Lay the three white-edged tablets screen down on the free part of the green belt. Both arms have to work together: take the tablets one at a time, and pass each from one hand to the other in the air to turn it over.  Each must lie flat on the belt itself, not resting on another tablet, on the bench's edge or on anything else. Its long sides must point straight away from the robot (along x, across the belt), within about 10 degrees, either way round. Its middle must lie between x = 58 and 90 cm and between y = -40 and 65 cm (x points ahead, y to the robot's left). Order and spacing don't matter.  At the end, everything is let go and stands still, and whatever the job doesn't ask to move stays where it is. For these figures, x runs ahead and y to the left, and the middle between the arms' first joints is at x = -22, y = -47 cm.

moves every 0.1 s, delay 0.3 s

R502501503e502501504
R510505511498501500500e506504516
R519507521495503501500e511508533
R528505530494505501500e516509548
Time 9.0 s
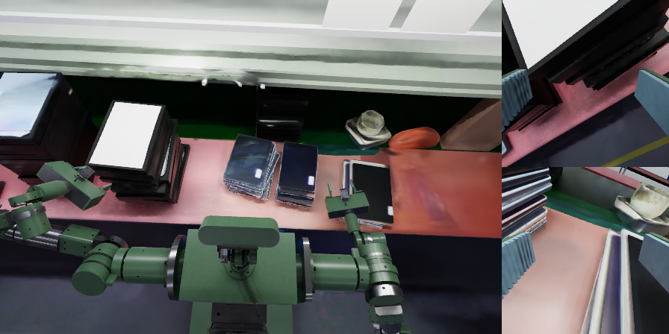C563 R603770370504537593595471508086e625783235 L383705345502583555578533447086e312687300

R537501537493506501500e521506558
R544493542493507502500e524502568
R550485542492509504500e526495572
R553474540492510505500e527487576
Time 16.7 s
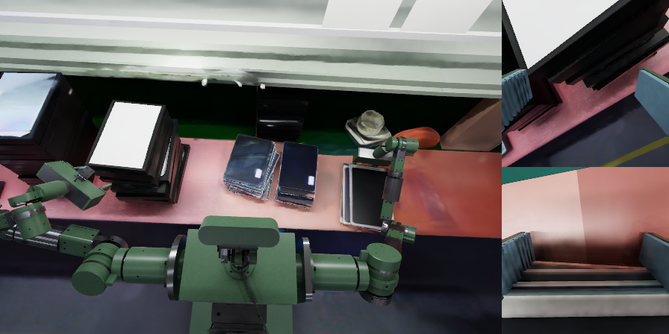C563 R642790401504598520599500484086e644766318 L383705345502583555578533447086e312687300

R497501486
R497501484
R499501490e510498492
R499501490499498500500e512497492
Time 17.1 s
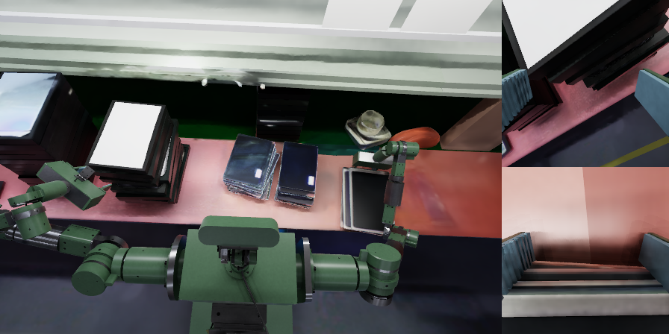C563 R640790396503598521599500486086e646767314 L383705345502583555578533447086e312687300

R498500487
R497501485
R498501489
R499501489499499500500e510497491
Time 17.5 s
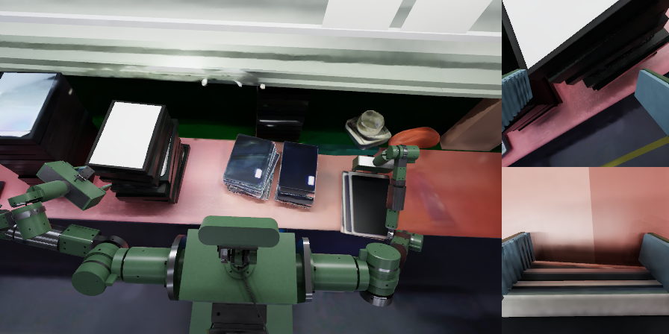C563 R640790392503598521599500487086e648767311 L383705345502583555578533447086e312687300

R498501487e513496488
R498501485499498500500
R499500489
R500494496
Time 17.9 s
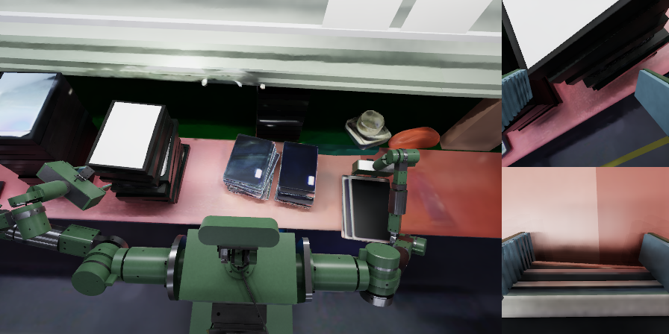C563 R638790387503598520599500488086e651767307 L383705345502583555578533447086e312687300

R500489500
R500492501e508492502
R500498500e507495499
R500500494
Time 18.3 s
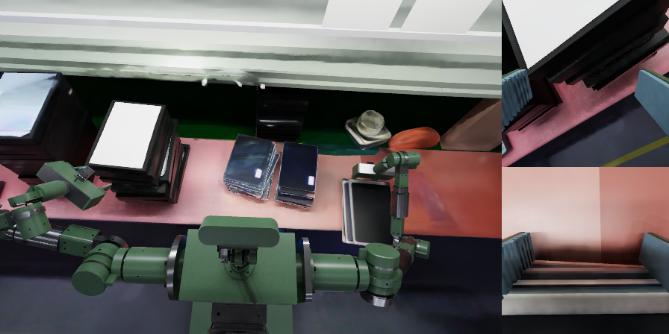C563 R638789384502598519599500489086e653767305 L383705345502583555578533447086e312687300

R498500488501499500500
R498500486
R499501489499499500500e512494491
R498501489499498500500e514492491
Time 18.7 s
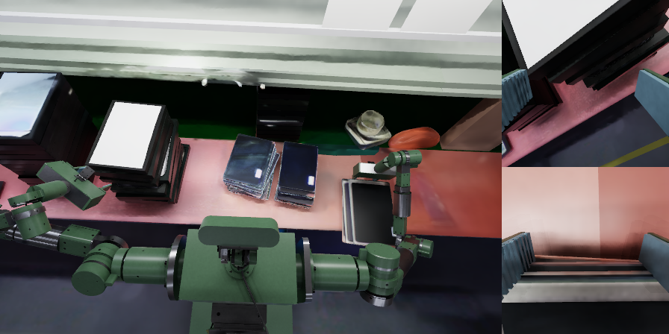C563 R638788383502598520599500490086e655765304 L383705345502583555578533447086e312687300

R498500487
R498500485500498500500
R499501490
R499501490e512492492
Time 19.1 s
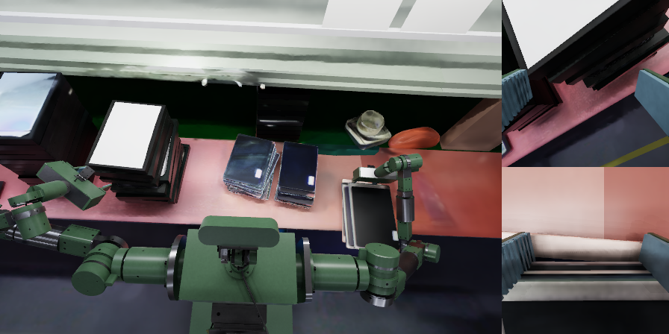C563 R636787377502598521600500492086e659764299 L383705345502583555578533447086e312687300

R498500487499498500500e514490489
R499500484
R499501490
R500495497
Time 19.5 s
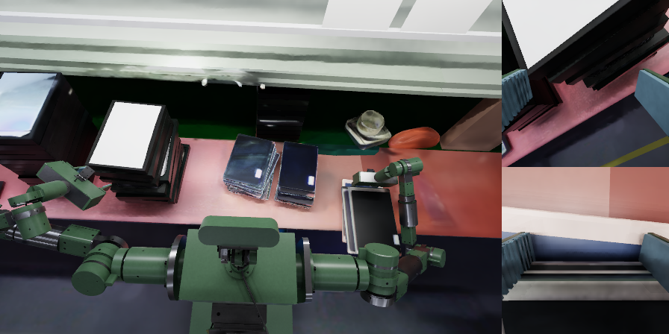C563 R635787373501598520600500494086e661763295 L383705345502583555578533447086e312687300

R500488500e509488506
R500492500e509489504
R501497501
R500500494
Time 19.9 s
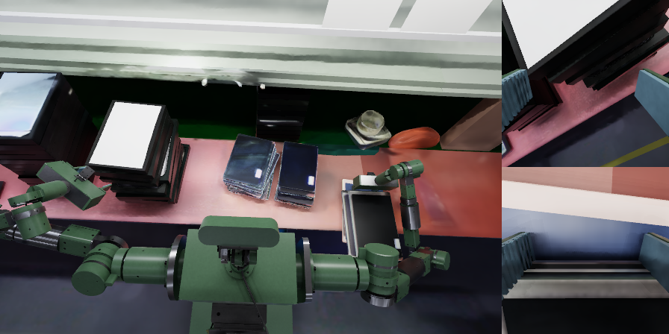C563 R635786370501598519600500495086e664761293 L383705345502583555578533447086e312687300

R500500488
R500500487
R500500490e511491490
R500500489e513488489
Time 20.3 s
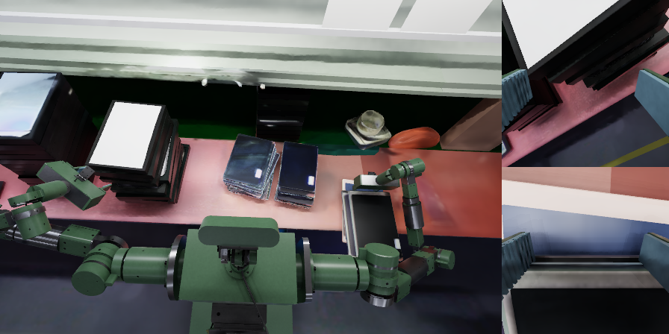C563 R635785369501598520600500495086e666759293 L383705345502583555578533447086e312687300

R501500486
R501501485
R501501491
R500500491
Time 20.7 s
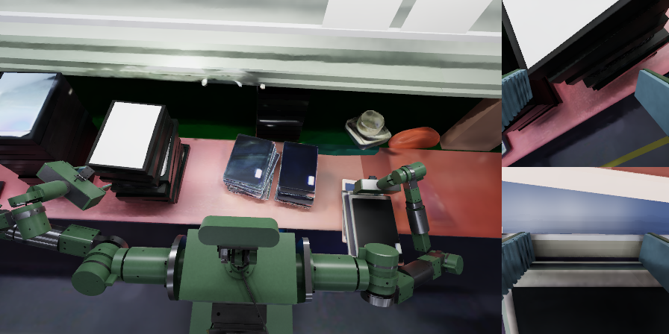C563 R634784363501598520600500495086e670756288 L383705345502583555578533447086e312687300

R500500487e510490488
R500500486e512488486
R501500491
R501491499
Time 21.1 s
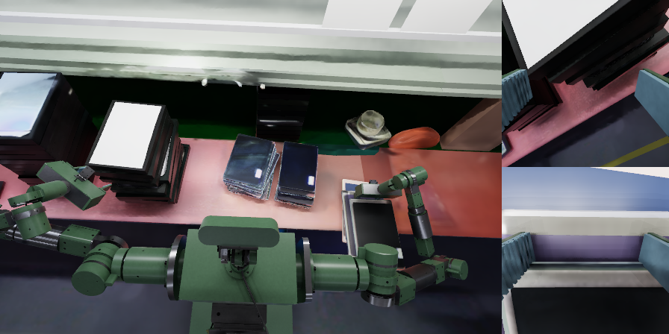C563 R634785358501598520600500496086e672754284 L383705345502583555578533447086e312687300

R500480503
R500469500504500500500
R500462495509500500500e515478496
R501462490509500500500e519473487
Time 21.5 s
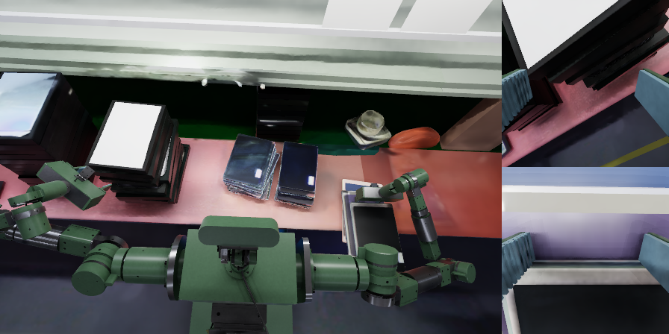C563 R634782356501598519600500495086e674751281 L383705345502583555578533447086e312687300

R502464488509500500500
R501480493505500500500
R501495499
hold
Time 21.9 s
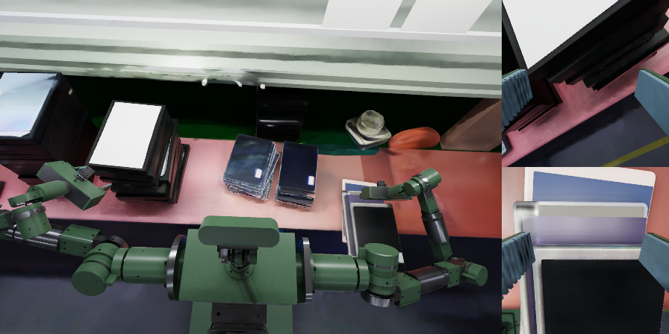C563 R634765353501595532600500495086e679744281 L383705345502583555578533447086e312687300

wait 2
R496502498500499501500e499502499
R485506495498495504500e496508498
R472511489496491510500e491517497
R460514483494487515500e485527492
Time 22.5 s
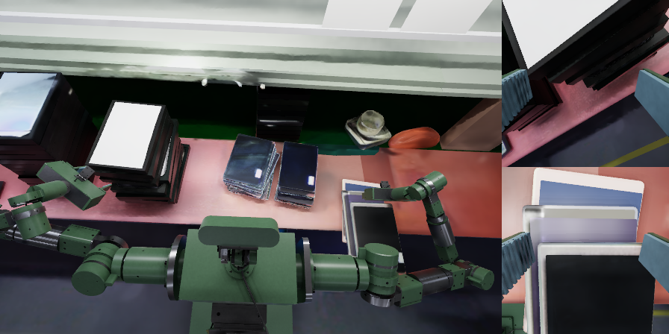C563 R634764352501595533600500496086e679743279 L383705345502583555578533447086e312687300

R450515475493485520500e480533488
R444511469494484525500e475538479
R443507463494484529500e469541470
R447498460495486533500e464541461
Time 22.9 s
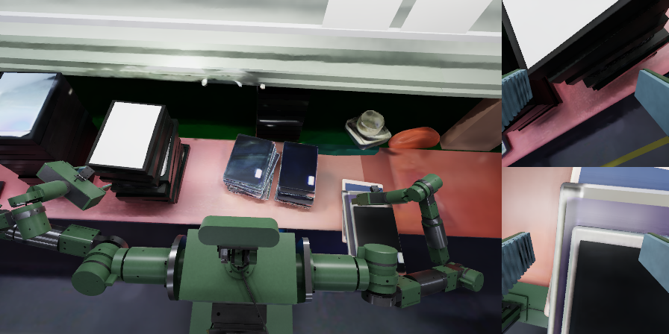C563 R617769345475594524597522514086e673752275 L383705345502583555578533447086e312687300

R454490459497490536500e459538450
R465482461499495537500e455532439
R478475464501501537500e452524433
R492472467502507536500e448515427
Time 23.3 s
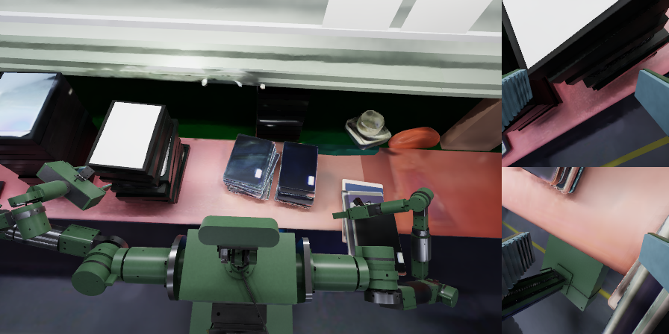C563 R593768330430571511570564531086e658768260 L383705345502583555578533447086e312687300

R508473470503512533500e448503424
R521474473505517529500e449492426
R530477474505521523500e450483429
R536481472504522518500e454475435
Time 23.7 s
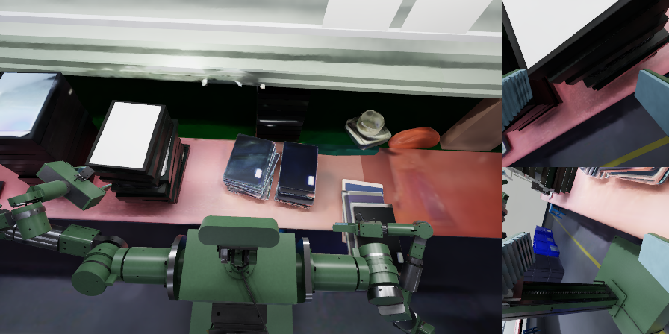C563 R589756316405525520530589534086e636775232 L383705345502583555578533447086e312687300

R538484473504522513500e458471445
R537487473502521508500e464470454
R531489476501517505500e470473464
R524492482501513503500e479478475
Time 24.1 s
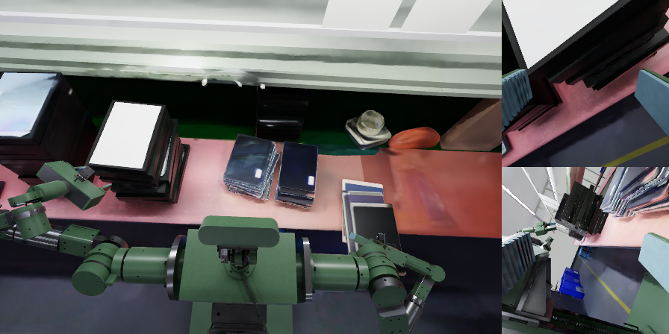C563 R603746305414495550516592536086e616767207 L383705345502583555578533447086e312687300

R513496489501508501500e487487486
R504499496e494495495
hold
hold
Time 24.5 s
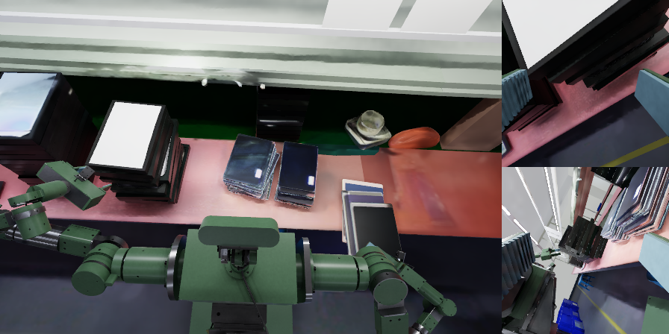C563 R612743296426490566518592535086e606759195 L383705345502583555578533447086e312687300

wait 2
R508504498498506505500e490492492
R529518489494522515500e463472474
R552540469489540522500e435447461
R563561440482551521500e421429462
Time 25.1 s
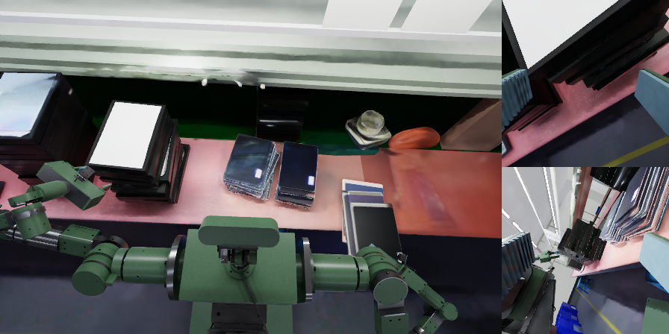C563 R614743296429488569517593534086e598753191 L383705345502583555578533447086e312687300

R553565420478550516500e425430475
R530546432482534509500e449449488
R509518470493513503500e480480497
R501503494
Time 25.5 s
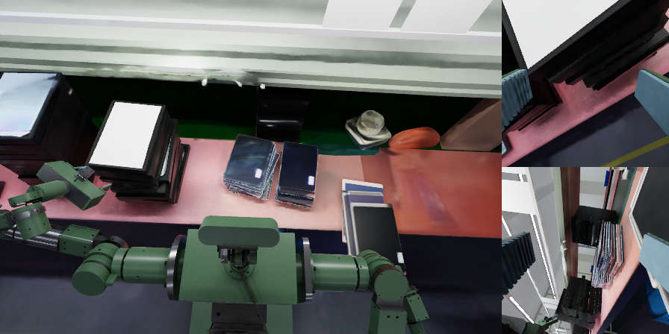C563 R637765273493494600503600506086e577735181 L383705345502583555578533447086e312687300

hold
hold
hold
L501499500e500499501
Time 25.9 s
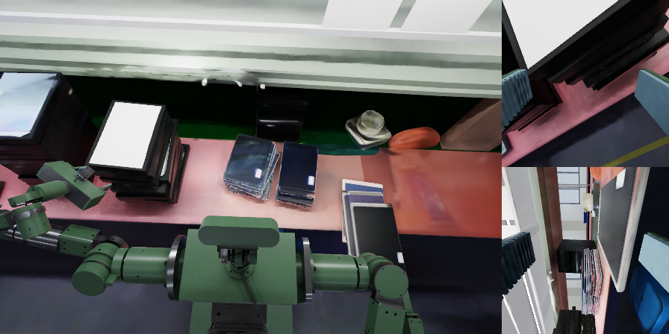C563 R639770265504501600500600499086e568725179 L383705345502583555578533447086e312687300

L505496502498502499500e502494506
L510491504496504498500e504489511
L515487505494505498500e506483518
L520484507492506498500e509479524
L526481509491508497500e513476529
L532479510489510496500e517475534
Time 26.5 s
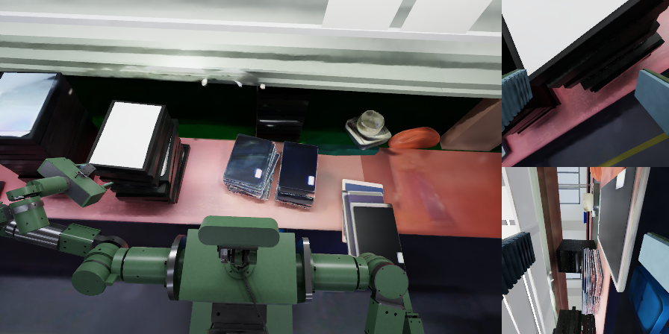C563 R639770265504501600500600499086e568725179 L387701346506586551576529442086e314683305

L538478512487510495500e521474539
L543478513486511494500e527474543
L549478514484512494500e532476547
L556477515483512493500e540477551
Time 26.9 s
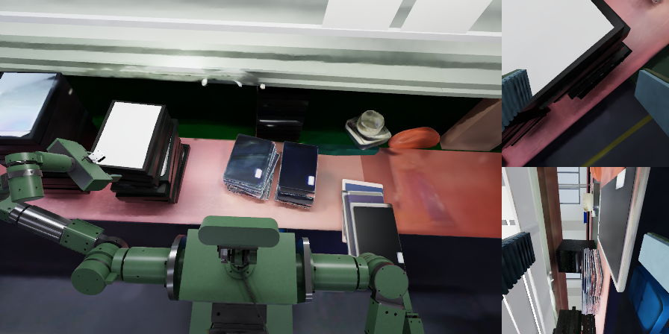C563 R639770265504501600500600499086e568725179 L398693350515592537570517430086e320674316

L561479515482512492500e545482552
L565482515480512492500e551487552
L570483515479512492500e558491553
L574486514479511491500e563497550
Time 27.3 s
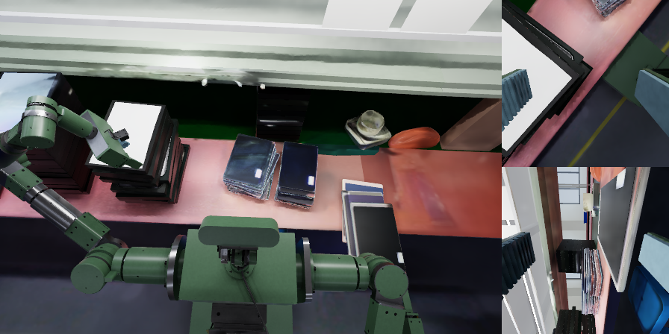C563 R639770265504501600500600499086e568725179 L424682356530595506554488417086e339664338

L578490513479510491500e567503547
L579494512478509491500e571508542
L580497509478509491500e573513537
L580500506478508492500e574518531
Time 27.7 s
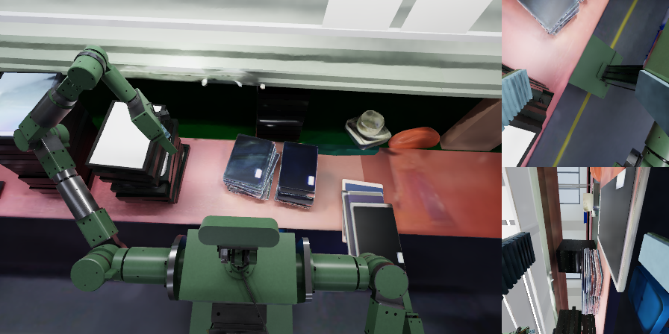C563 R639770265504501600500600499086e568725179 L455676361540587470537455419086e365662358

L579504503479506492500e574521524
L576506502479505492500e570524517
L574509498480505493500e570525511
L568511497481503494500e564526505
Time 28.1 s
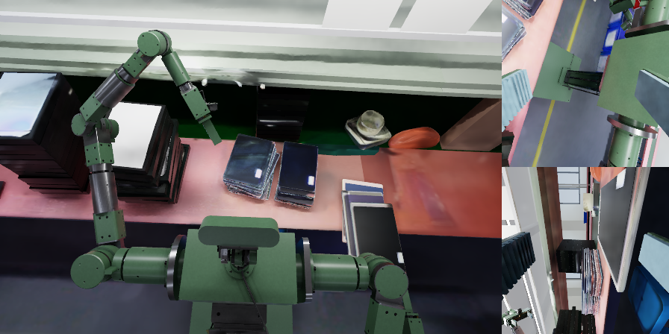C563 R639770265504501600500600499086e568725179 L489675363544566440521427435086e395669370

L564512493483502494500e560526500
L558512491485502495500e553525497
L552513489486502496500e550522493
L544512490488501497500e541519492
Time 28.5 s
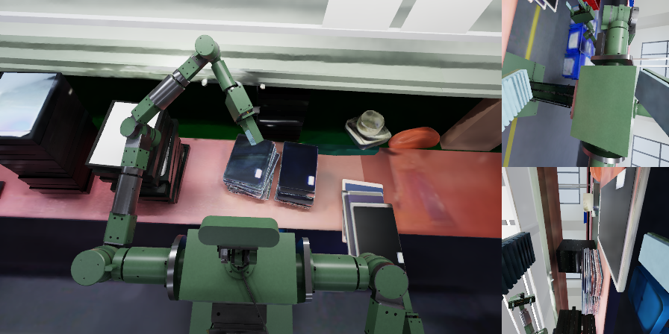C563 R639770265504501600500600499086e568725179 L518680361546542422511410458086e423679372

L537511490490500497500e534516491
L529508492492500498500e525513493
L521506493494500499500e521509493
L512503496496500499500e511506496
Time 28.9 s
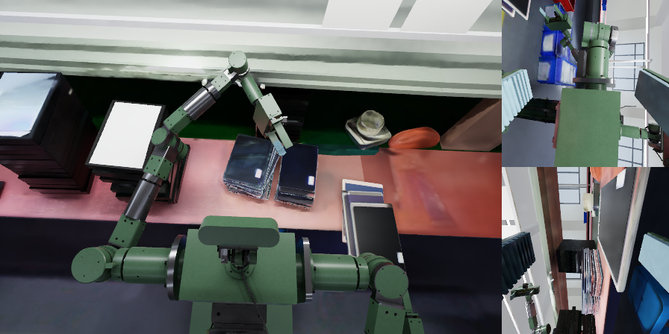C563 R639770265504501600500600499086e568725179 L538684357547524415506403476086e440687369

L504501499e505502498
hold
hold
hold
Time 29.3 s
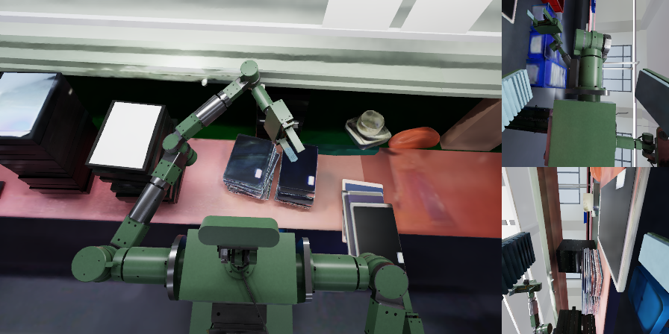C563 R639770265504501600500600499086e568725179 L543686355547518414505402482086e447690367

hold
R498511515e501511503
R494534548500501501500e501535512
R490545573e501551521
R491532562e501542519
R495511528e500518509
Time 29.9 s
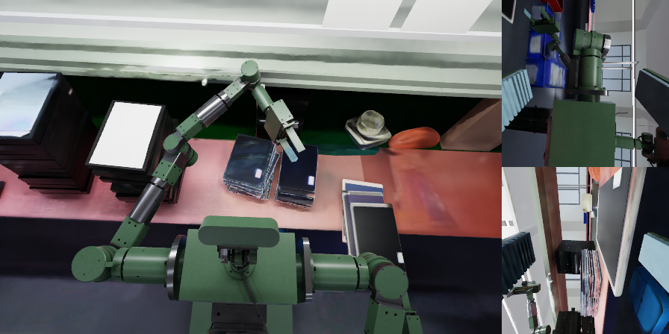C563 R639777274505501600499600499086e568731181 L543686355547518414505402482086e447690367

R499501505
hold
hold
hold
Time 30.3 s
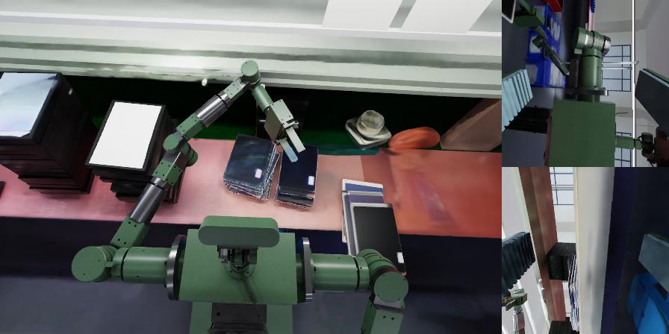C563 R637784290505500600499600500086e569743186 L543686355547518414505402482086e447690367

R500500500500500499460
R500500500500500499460
R500500500500500500460
R500500500500500500460
R500500500500500500462
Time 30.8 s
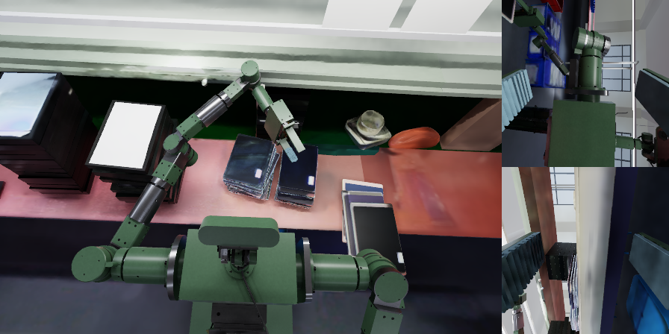C563 R637784290505500600499600500051e569743186 L544686355547518414505402482086e447690367

R500500500500500500480
R500500500500500500489
R500500500500500500489
R500500500500500500489
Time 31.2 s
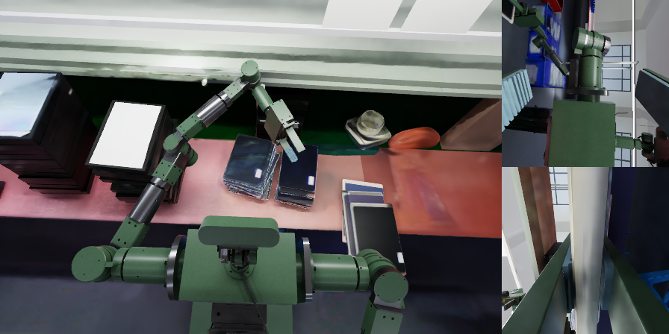C563 R637785290505500600500600500012e569742186 L544686355547518414505402482086e447690367

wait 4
R500497500
R500493500
R500487500
R500482500e491496501
R500476500e489495500
R500473500
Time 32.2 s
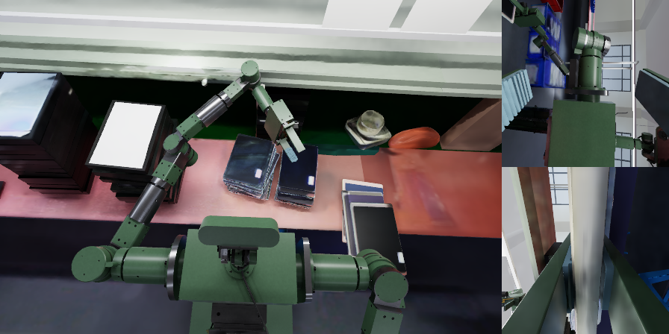C563 R637783290505501600500600499012e568741186 L543686355547518414505402482086e447690367

R500472500
R500472499
R500484499
R500496499
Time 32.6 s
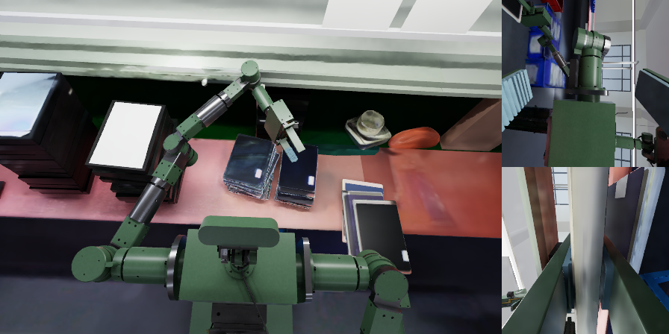C563 R637772290505502600500600498012e565738185 L543686355547518414505402482086e447690367

hold
hold
hold
R499497505502499501490e503503501
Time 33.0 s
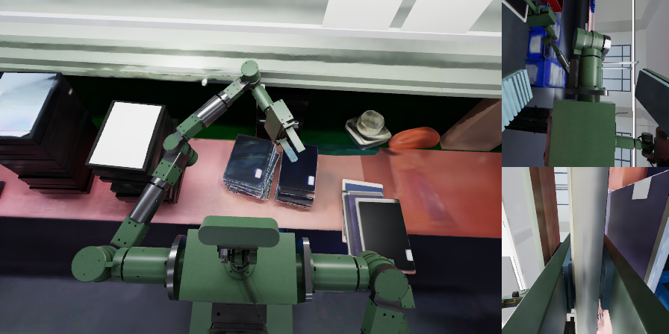C563 R637768290505502600500600498012e566736184 L543686355547518414505402482086e447690367

R496490519505495502490e514513502
R490481535510489504490e529526506
R484470549515483506490e544538511
R478459557517478507490e557546519
R471448558518473507490e568549529
R464439554519469506490e576549541
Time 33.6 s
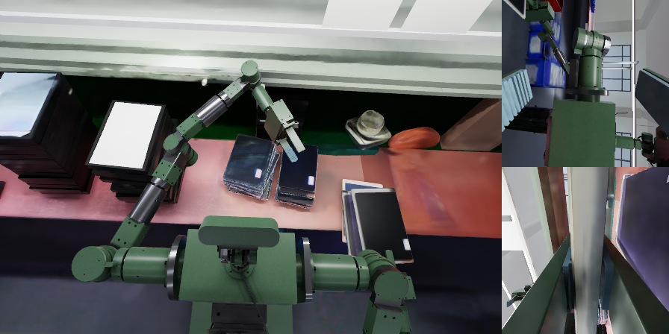C563 R633761304491488599493599512012e578745187 L543686355547518414505402482086e447690367

R459432546518466502490e583544553
R456430533515465499490e586534563
R454432520513465495490e586521570
R455437508510466491490e585508574
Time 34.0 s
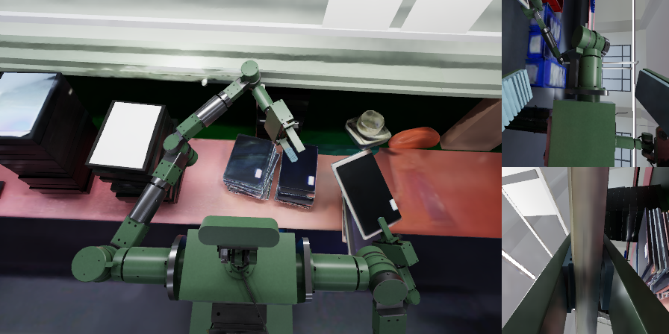C563 R619736328452461578474592530012e609763202 L543686355547518414505402482086e447690367

R458445498507468488490e580493574
R462454490505472485490e572480569
R468464485502476483490e563470561
R475473484500481482490e553464551
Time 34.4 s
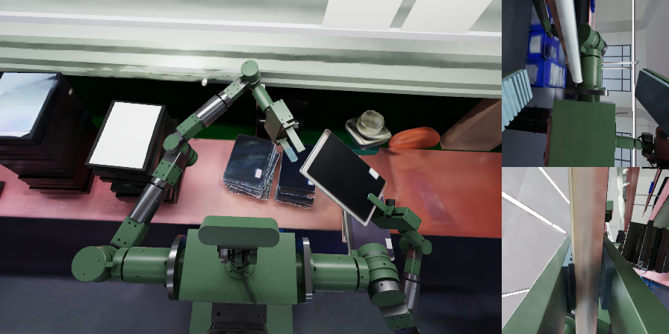C563 R600709333417460538468591527012e643768229 L543686355547518414505402482086e447690367

R481481485500486483490e543462539
R487487488500491486490e532466528
R491491492499494489490e522473518
R495495495500497494490e513483510
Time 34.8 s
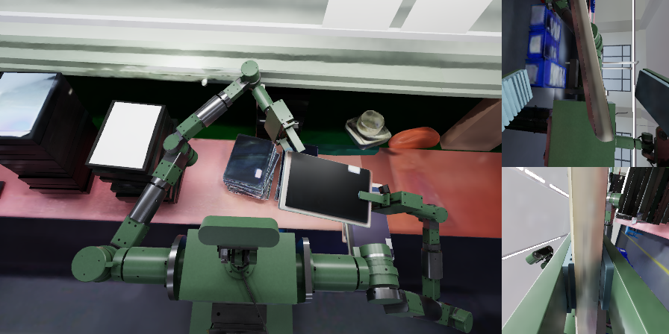C563 R588697326402483509485597519012e667757250 L543686355547518414505402482086e447690367

R499497499e504494502
R500498501
hold
hold
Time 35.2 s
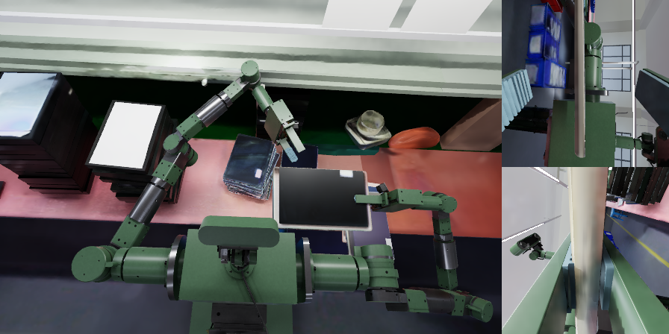C563 R585695323400494503494598518012e675748256 L543686355547518414505402482086e447690367

hold
hold
hold
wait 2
L506503491e499504501
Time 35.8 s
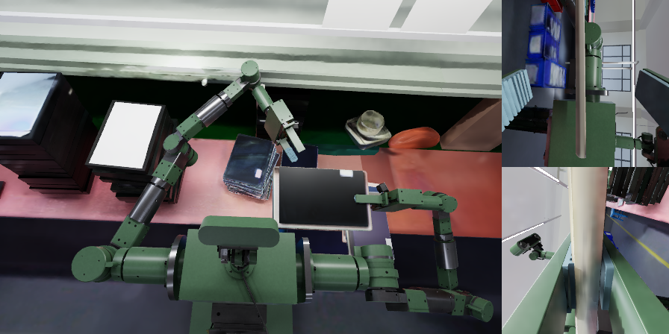C563 R585695323400493503494598518012e675748256 L543686355547518414505402482086e447691367

L520510472e499511501
L527513458500501500500e502516500
L519510464e503513499
L508505485e502506499
L501501497
hold
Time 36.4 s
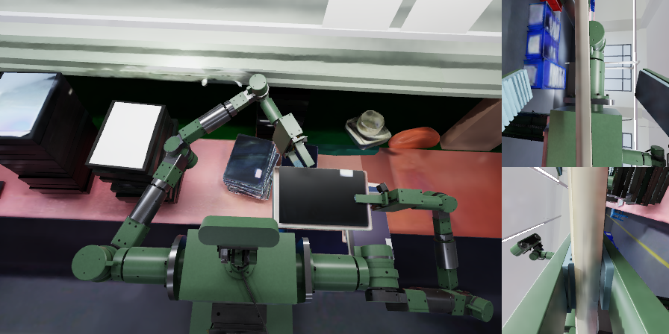C563 R585695323400493503494598518012e675748256 L552690340546518413504402482086e447695367

hold
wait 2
L500500500500500500460
L500500500500500500460
L500500500500500500460
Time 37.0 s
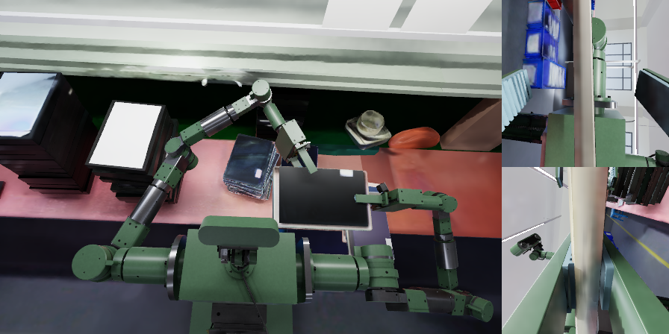C563 R585695323400493503494598518012e675748256 L552690340546518413504402482086e447696367

L500500500500500500460
L500500500500500500462
L500500500500500500480
L500499500501501500490
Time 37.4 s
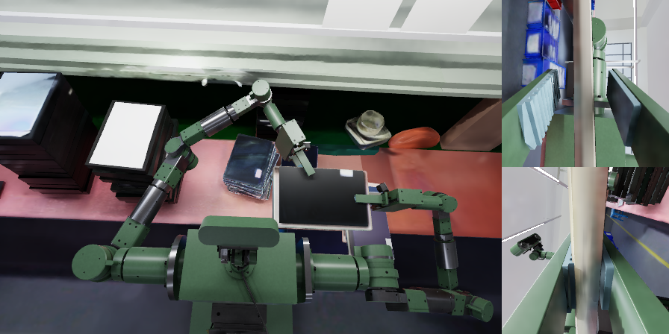C563 R585695323400493503494598518012e675748256 L552690340546518413504402482021e447696367

L500500500500501500490
L501500500500500499490
hold
hold
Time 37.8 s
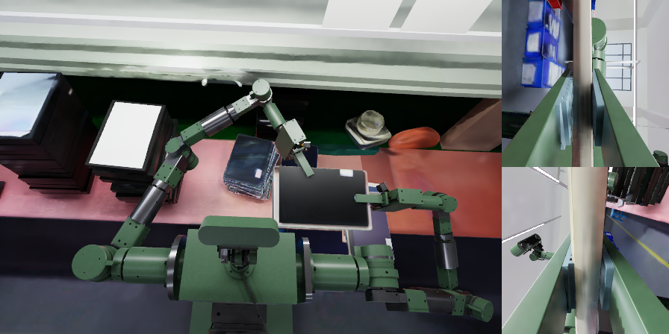C563 R585695323400493504494598518012e675748256 L552690340546518413505402482012e447696367

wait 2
R501500500499500500540
R500500500500500500540
R500501500500500499540
R500502500500500499540
R500501500500500500525
